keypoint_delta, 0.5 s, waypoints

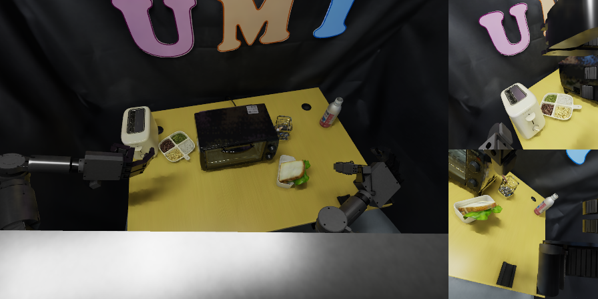R 458 662 349, -17 70 70, -98 -7 -16, 124, tips -60 -29 152, -103 -170 146, -79 -190 142, -6 -90 64. L -379 664 405, -32 44 84, 94 7 33, 128, tips -61 48 146, -95 191 126, -74 219 119, -11 105 32. Base. Camera 970, 0 85 53, 100 0 0

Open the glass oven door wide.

R500500500500500500500500500 L500500500t500499500i500500500 B521506530
